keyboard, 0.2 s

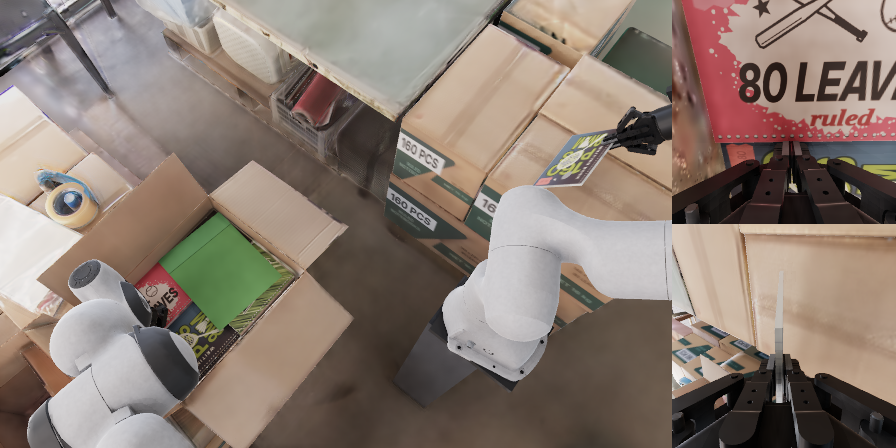R 648 1072 708, -66 75 9, 61 60 -52, 6. L -436 1319 304, 17 97 -15, 64 1 77, 1. Camera 1557, 0 91 42, 100 0 0

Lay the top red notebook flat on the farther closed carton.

R> d16 f19 s3 i1 j1 x6 L> x1
